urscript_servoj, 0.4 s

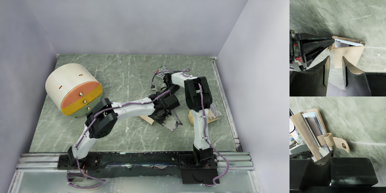R joints 16 133 91 -67 -45 -25, 284 -108 12, -41 62 -67, 35 -56 -75, 0. L joints -66 124 99 -50 -9 64, 251 -89 59, 25 -18 -95, -75 58 -31, 26. Camera -180 10 948, 52 -4 -85, -1 -100 4
servoj([0.2748, 2.3232, 1.5928, -1.1745, -0.7903, -0.4351]) # right
rq_move(255) # right
servoj([-1.1436, 2.1634, 1.7337, -0.8716, -0.1594, 1.1197]) # left
rq_move(179) # left

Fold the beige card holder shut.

servoj([-1.1436, 2.1512, 1.7337, -0.8685, -0.1678, 1.1199]) # left
rq_move(180) # left
